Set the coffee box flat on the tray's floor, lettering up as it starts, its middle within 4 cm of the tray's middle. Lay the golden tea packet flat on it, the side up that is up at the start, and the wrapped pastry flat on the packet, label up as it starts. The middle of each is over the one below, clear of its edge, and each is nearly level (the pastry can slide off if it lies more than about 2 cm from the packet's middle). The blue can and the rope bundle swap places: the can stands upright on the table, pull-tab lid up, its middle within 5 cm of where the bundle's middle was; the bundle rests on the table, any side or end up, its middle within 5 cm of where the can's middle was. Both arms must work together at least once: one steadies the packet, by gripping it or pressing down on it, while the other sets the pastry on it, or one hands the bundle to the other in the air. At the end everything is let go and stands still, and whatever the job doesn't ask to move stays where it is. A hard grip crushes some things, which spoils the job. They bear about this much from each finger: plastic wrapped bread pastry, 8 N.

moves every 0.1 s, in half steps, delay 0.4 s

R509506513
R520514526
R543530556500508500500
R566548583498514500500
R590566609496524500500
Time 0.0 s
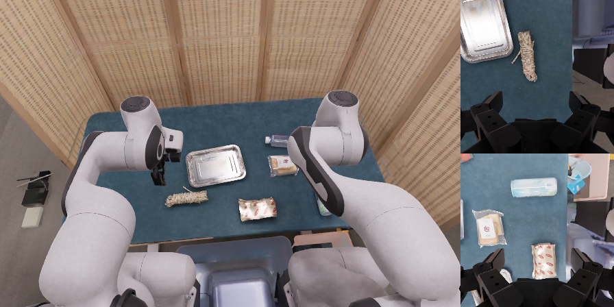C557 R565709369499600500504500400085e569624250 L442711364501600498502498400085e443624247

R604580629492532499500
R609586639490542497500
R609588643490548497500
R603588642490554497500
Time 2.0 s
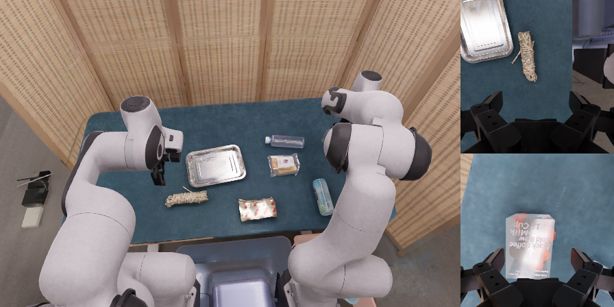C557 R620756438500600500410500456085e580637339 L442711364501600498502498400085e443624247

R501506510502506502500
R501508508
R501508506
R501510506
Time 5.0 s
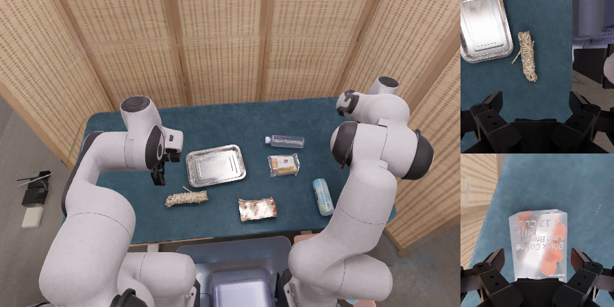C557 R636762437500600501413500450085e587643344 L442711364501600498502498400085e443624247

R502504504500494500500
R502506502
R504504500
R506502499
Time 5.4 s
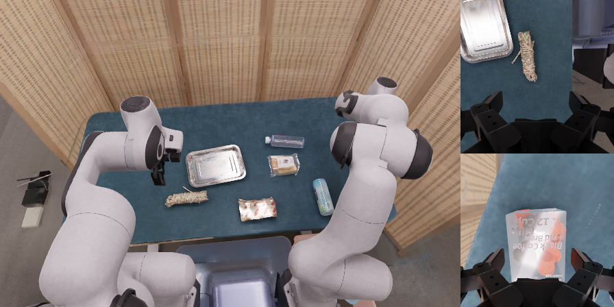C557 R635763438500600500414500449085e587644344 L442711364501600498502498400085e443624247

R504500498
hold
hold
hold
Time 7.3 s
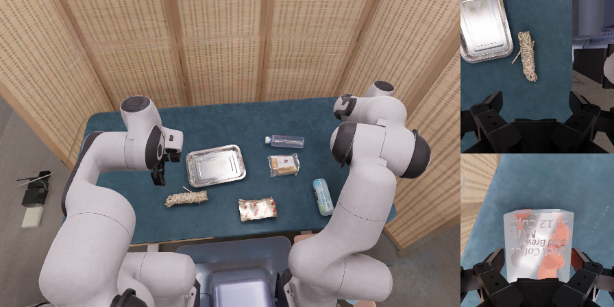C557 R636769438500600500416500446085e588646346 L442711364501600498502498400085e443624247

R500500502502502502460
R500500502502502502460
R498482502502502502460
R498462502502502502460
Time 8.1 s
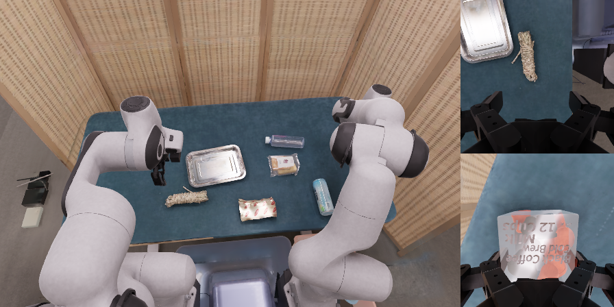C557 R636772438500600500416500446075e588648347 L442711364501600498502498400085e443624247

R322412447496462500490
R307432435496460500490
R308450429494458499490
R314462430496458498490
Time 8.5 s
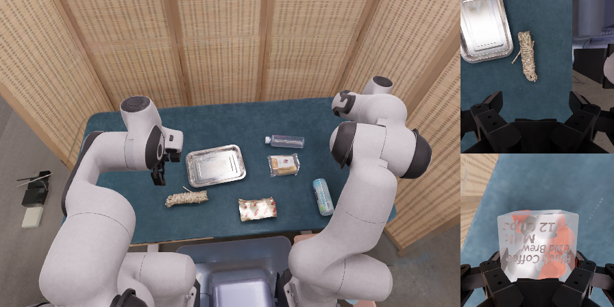C557 R630761441499600502418501443075e586643344 L442711364501600498502498400085e443624247

R322470433496458498490
R325474437498456498490
R327480441500456498490
R329484443500456498490
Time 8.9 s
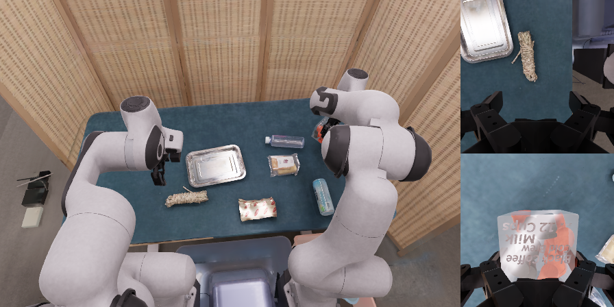C557 R601751437498600501431500428075e577633335 L442711364501600498502498400085e443624247

R331488444502456496490
R330492446502456496490
R332496448502458496490
R332498448500458496490
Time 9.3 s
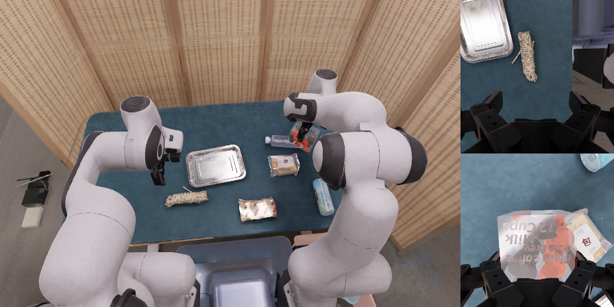C557 R573748432498600500447498415075e569628328 L442711364501600498502498400085e443624247

R336502452500458496490
R336506454500458496490
R337514458500460496490
R335522464500460496490
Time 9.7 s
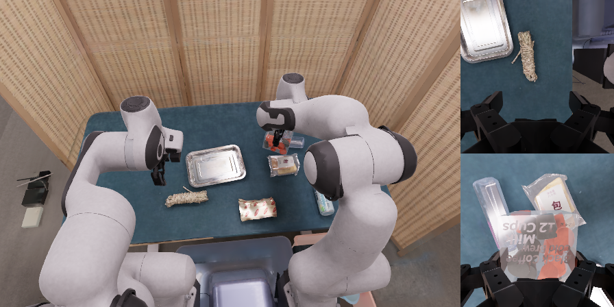C557 R544748427498600500467499406075e563626325 L442711364501600498502498400085e443624247

R334534472500460498490
R331544478500462498490
R337558484500464498490
R343570487500464496490
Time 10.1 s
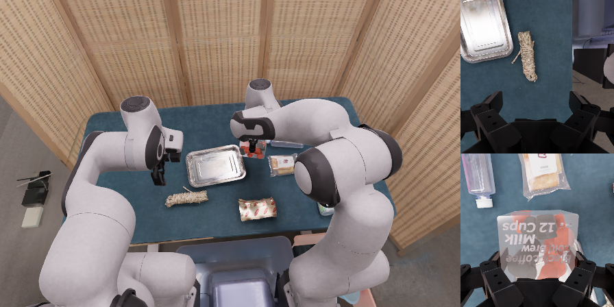C557 R517748420498600499489499401075e557626324 L442711364501600498502498400085e443624247

R378586494500474496490
R410596499502482498490
R453590506502492498490
R483578510
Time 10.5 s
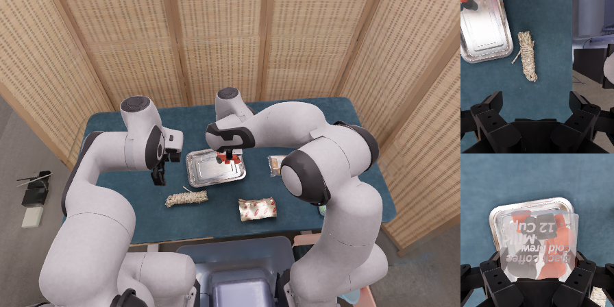C557 R491752414498600499510499400075e550630328 L442711364501600498502498400085e443624247

R499548510
R503522510
R503504508503502494490
R503496506503502494490
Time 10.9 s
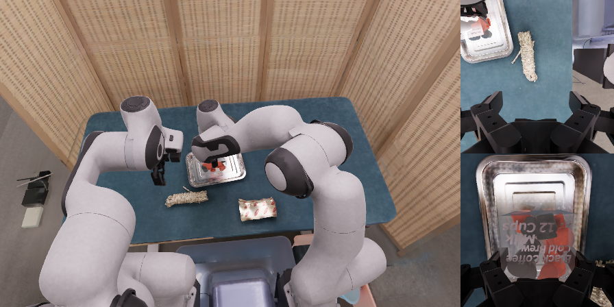C557 R477765412497600499521499402075e543638336 L442711364501600498502498400085e443624247

R504498504503502494490
R506500501503502494490
R506502499
R504502498
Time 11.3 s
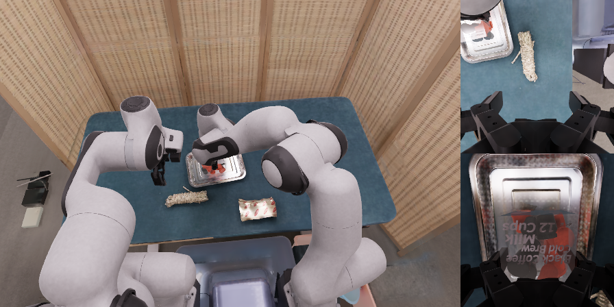C557 R477770413497600498521499402075e542641339 L442711364501600498502498400085e443624247

R502500496
hold
hold
R504498500
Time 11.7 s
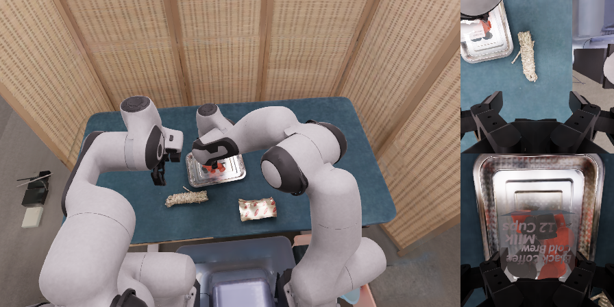C557 R477769414498600500521500402075e541641339 L442711364501600498502498400085e443624247

R502498502
R502498500
hold
hold
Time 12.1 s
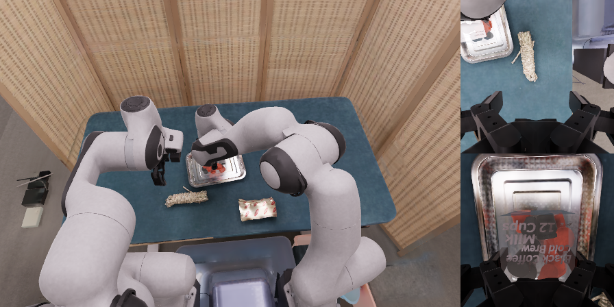C557 R477770413499600500520500402075e541641338 L442711364501600498502498400085e443624247

hold
R500506500
R500514500
R500514498
R500516498
R500516500500500500514
R500514500500500502510
R498514500500500502510
R498512500500500502507
R498492500
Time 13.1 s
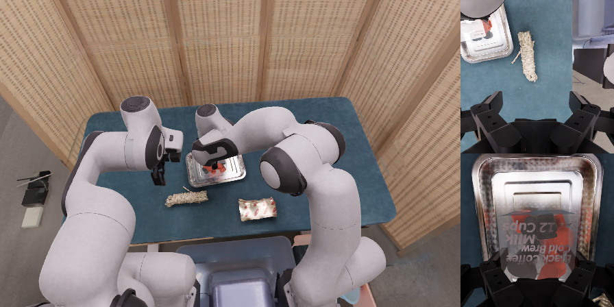C557 R477770413500600500520500402075e541641338 L442711364501600498502498400085e443624247

R498472500
R500444498
R502418496
R533412471496502504500 L514512497500500500460
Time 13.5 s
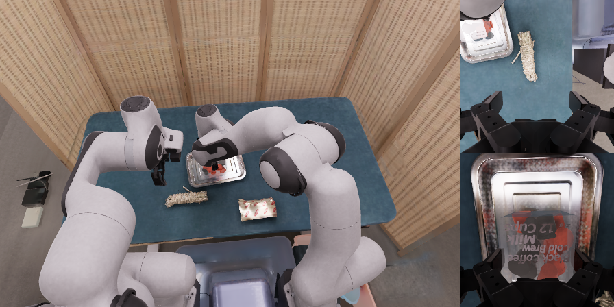C557 R477770413500600500520500402085e541641338 L442711364501600498502498400085e443624247

R561418446491502507500 L528524497500500500460
R603440411485504513500 L565552492496498498460
R640460383480504516500 L597580489493496493460
R664476365480504516460 L630608486487492489466
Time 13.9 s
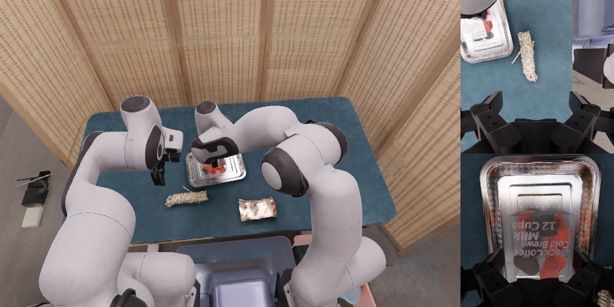C557 R478765415500600501520501402085e542639336 L442711364501600498502498400084e443624247

R670486360482506518460 L644626486481490486477
R666494359486506519460 L646636486476488482492
R662500361488506519475 L646640488472488481500
R658506364490506517491 L642642489468486479500
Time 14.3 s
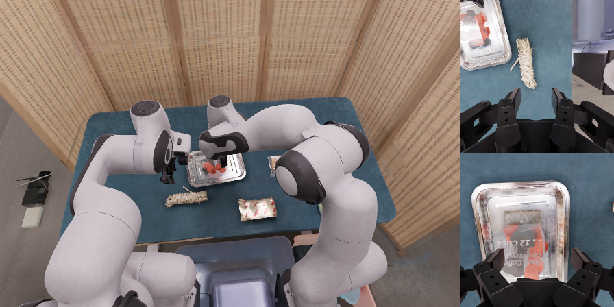C557 R490757407497600494517495402084e549630328 L450716363502600498502498400034e443624249

R655512368492506517500 L640644489466486479500
R650522378492506517500 L633646491466486479500
R644530383492506517500 L629646496466486481500
R616540405494506516500 L606638502471488483500
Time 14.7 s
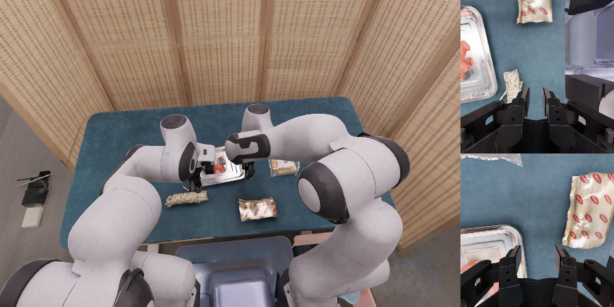C557 R515757389489598484514485402043e558622314 L471733360511599489505488401018e443619261

R588548422497506514500 L584632506477492486500
R547552452501504510500 L553610509487496491500
R519554474503502508500 L531588511493498493500
R501540488503500506500 L519554510
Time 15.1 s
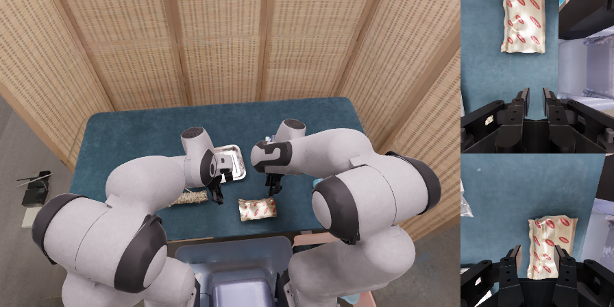C557 R538761372483596477512479403042e563618303 L489752357523594476510473404018e447617285

R496530496 L515528507
R494520497 L513512507
R494514499503500506500 L514506505
R494510501503500506500 L512506505
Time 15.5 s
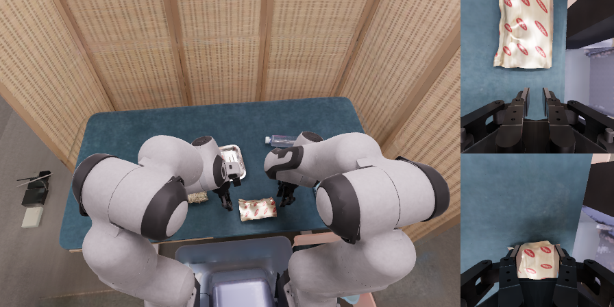C557 R547767365480595476511478403042e565618302 L496767357527591469512465407018e453620304

R494508501503500506500 L510508503
R494508499 L506508501
R496508498 L504508500
R498506496 L502506500
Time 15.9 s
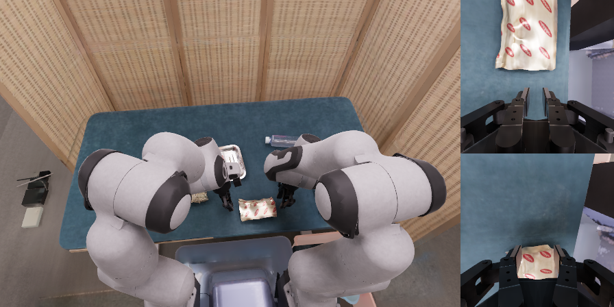C557 R547769364479595476511478403042e565618304 L497769358528591469512465407018e454621307

R498504496 L502504500
hold
hold
hold
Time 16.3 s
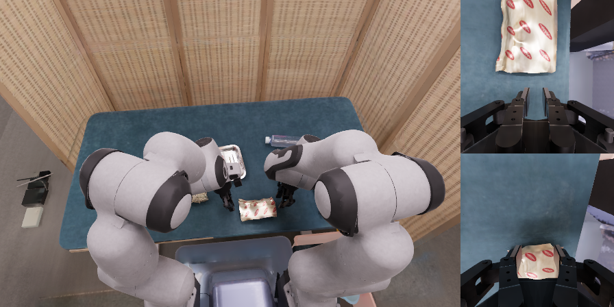C557 R546770365477595477512479403042e565618305 L498769358528591469511465407018e454621308

hold
hold
hold
hold
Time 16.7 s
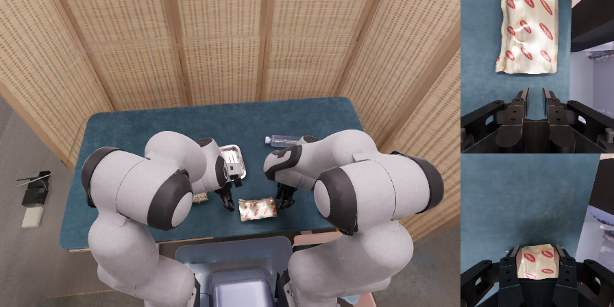C557 R546770364477595477512479403042e564619306 L498770358528591469511465407018e454621309

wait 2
R502508500 L502510500
R502520500 L504520502
R502538500 L510538503500502500500
R502554500500502500500 L514554503
R500558500 L514558503
R500554500 L514554505
R498540502 L509538507
R495524506 L507522507
R489512509 L509510507
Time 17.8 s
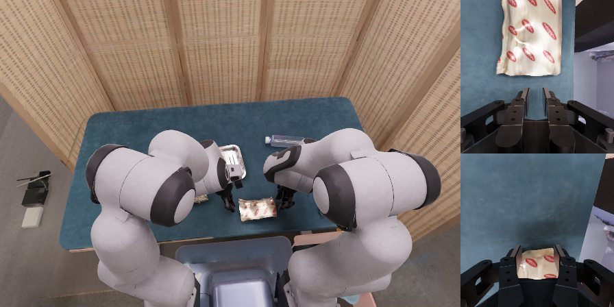C557 R546774364477595479510481402042e564619309 L499773358528591470511466407018e455622312

R483504512 L514502505
R479504512 L518502504
R475504512 L520502502
R475504510 L520504502
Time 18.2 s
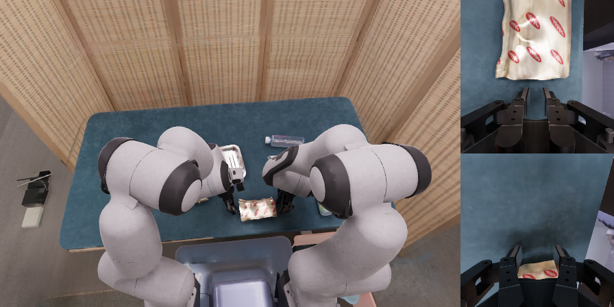C557 R547779363478595478510480403042e564621314 L500779358528591469511465407018e458625317

R475504510 L518504504
R479504510 L512504503
R483504510 L508506503
R485504511 L504504500
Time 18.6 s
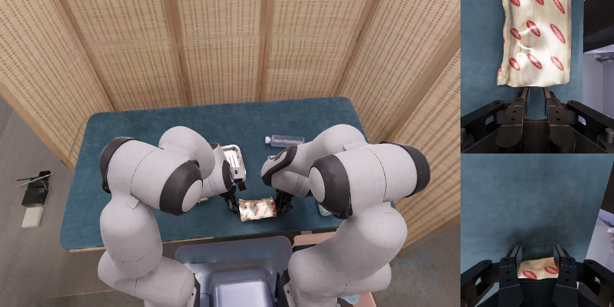C557 R545779363477595478510480403042e564621314 L502778359528591469510465407018e458626318

R487504511 L504504500
R487506509 L504504500
R489506507 L504504500
R491504505 L504504500
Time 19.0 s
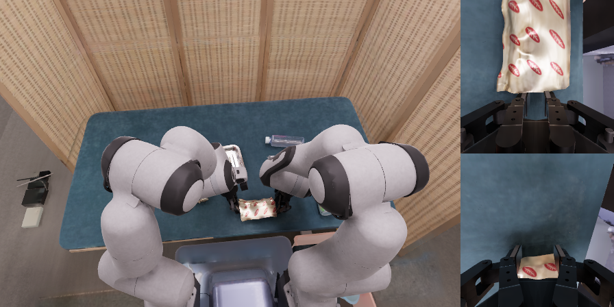C557 R544779363477595478511480403042e563621314 L504778359529591469509465407018e459626318

R491504505 L504504498
R492502503 L504504498
R494502503 L504502498
R494502503 L504502500
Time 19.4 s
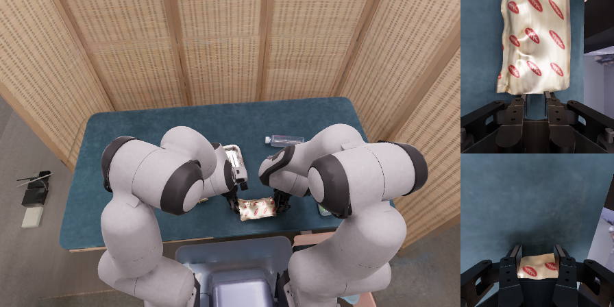C557 R543779363477595478512480403042e563622315 L504779359529591469510465407018e459626318

R494502503 L504502500
R494502503 L504500500
R494500501 L504500500
R494500501 L504500500
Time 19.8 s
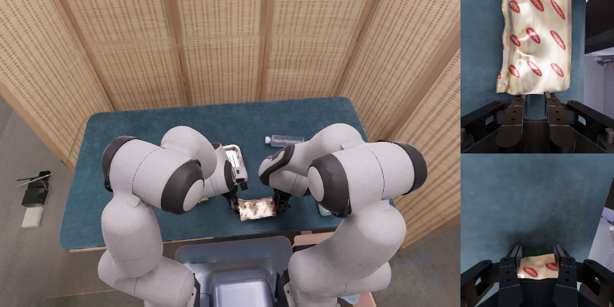C557 R543779364477595478511480403042e563622315 L504779359528591469511465407018e459626318

R494500501 L504500500
R494500501 L504500500
R494500501 L504500500
R494488501 L506488501
R494476501 L508476501
R492456503 L506456501
R489436505 L504436502
R476420518 L491418515
R463408531498496498500 L476402524
R443404551498494498500 L456394542
R427406565498492498500 L440392557498502500500
R416414576498492498500 L429396568498500500500
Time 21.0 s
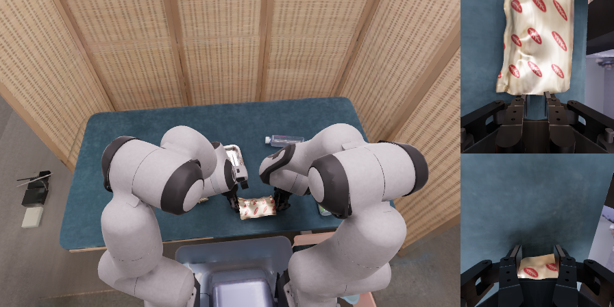C557 R543777365476595478510480403042e563621314 L504778360528591470513465407018e458626318

R412424584498492498500 L423404573
R409434586498492498500 L422414575498498500500
R409446588496492496500 L421420575
R409458590494492495500 L420426577498500500500
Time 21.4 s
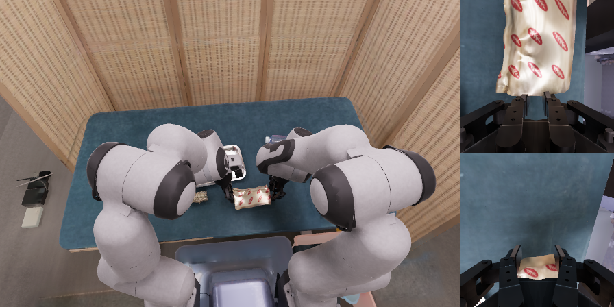C557 R536766373476595478511480403042e563619309 L497768369528591470513465407018e454623314

R409466592494492495500 L420432579498500500500
R408472596494492497500 L420440583
R408476598494492495500 L421448587498502498500
R408482600494492495500 L421462589498502498500
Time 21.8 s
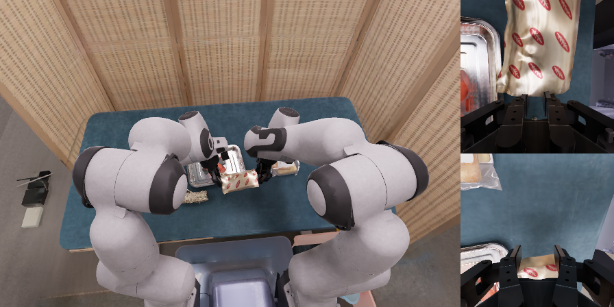C557 R523756387476595479513482402042e561620311 L484759382529591471516465408018e450622313

R408486600494492495500 L423470589
R419500589496494496500 L432488578496504498500
R428512578496494496500 L443500567496504498500
R453522552496496496500 L468514541496504498500
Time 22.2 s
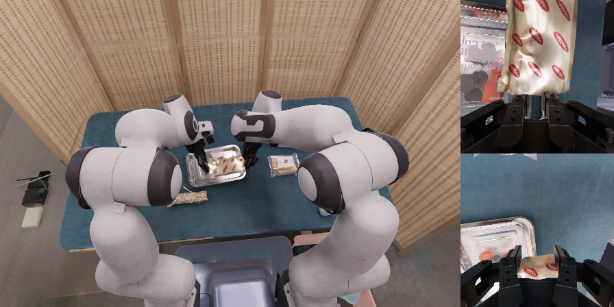C557 R510751401477595478516481403042e558625321 L471752395529592473519466408018e446623316

R473528530496496496500 L486520519496506498500
R489514511 L502508504496506498500
R496498504 L508492497498506498500
R496484504 L511480495500506496500
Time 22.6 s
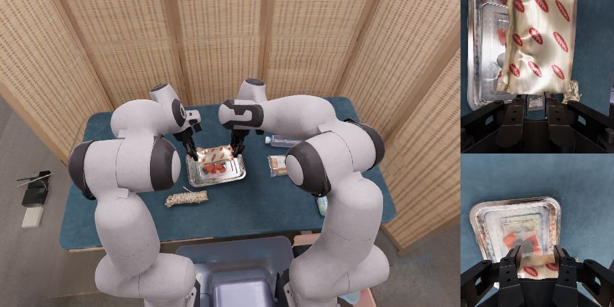C557 R499752414477595477518481403042e555632333 L460753407530592473521466408018e444627324

R496476504 L511472495500506496500
R496476502 L511472495500506496500
R496476500 L511472493500506496500
R496478500 L511472493500506496500
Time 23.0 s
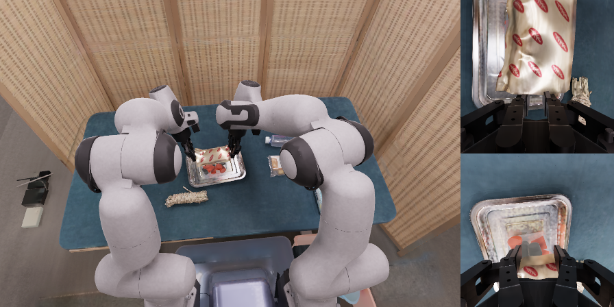C557 R497758416478594475518478404042e553637338 L458758409530591471521465409018e444631330

R496478500 L511472493500506496500
R496478500 L511472493500506496500
R496478500 L511472491500506496500
R496478500 L511474491500506498500
R496478500 L511474491500506498500
R496478500 L511474491500506498500
R496480500 L511476491500506498500
R496484500 L511478491500506498500
R496486500 L511478491500506498500
R496488500 L511480491500506498500
R496488500 L511480491500506498500
R496488500 L511480491500506498500
R514486503 L495480489500506498500
R531486507 L477478488500506498500
R574484507499506492500 L448478475502506496500
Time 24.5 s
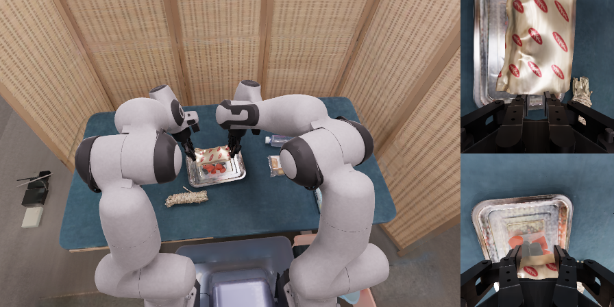C557 R497758417478594475518479404042e553637338 L458758410530591472521465409018e444631330

R614484507495514485500 L417480460504506496500
R655486499489530473500 L395482420515506495540
R682486485484542462500 L381484380524504496540
R694482472480550454500 L391484341537502495540
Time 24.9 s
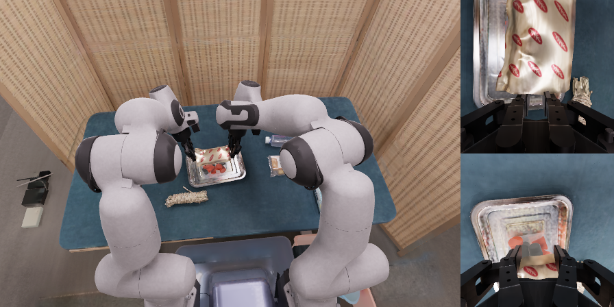C557 R497759417478594475518478404042e553637339 L458758410530591472520465409018e443631330

R689478462479554450500 L409482313543502494540
R683476453479556448540 L436486303545502492540
R678474451479556448540 L455494303545502494528
R676476449477556446540 L476512335537502495516
